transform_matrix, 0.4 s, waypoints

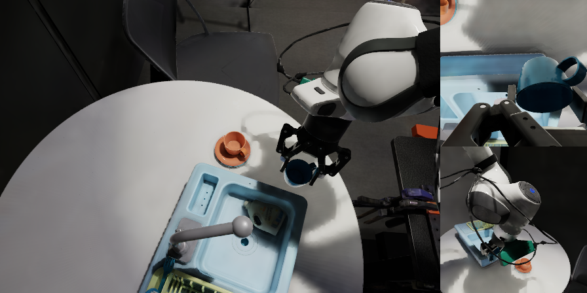R 506 -113 140, 19 45 -87, -94 35 -3, 58. Camera 652 127 721, 4 -45 -89, -100 -10 0
matrix: -0.289 -0.938 0.193 0.506 -0.825 0.346 0.447 -0.113 -0.486 -0.030 -0.874 0.140; gripper: 0.058

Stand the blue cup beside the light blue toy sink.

matrix: -0.230 -0.964 0.134 0.470 -0.843 0.266 0.466 -0.128 -0.485 -0.005 -0.874 0.084; gripper: 0.018
